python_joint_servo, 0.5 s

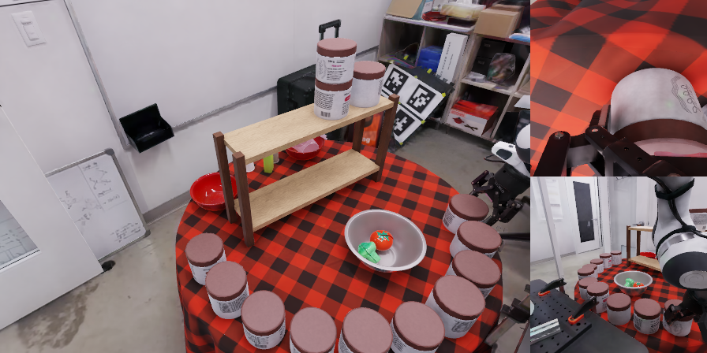R joints -85 48 31 -126 -8 163 -101, 379 -341 46, 27 28 -92, -73 69 0, 88. Camera 294 493 720, 59 -50 -63, -68 -73 -5
arm.servo_j([-1.487, 0.845, 0.537, -2.203, -0.136, 2.853, -1.770])
arm.gripper.move(0.088)

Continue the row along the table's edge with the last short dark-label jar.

arm.servo_j([-1.514, 0.839, 0.551, -2.197, -0.136, 2.820, -1.782])
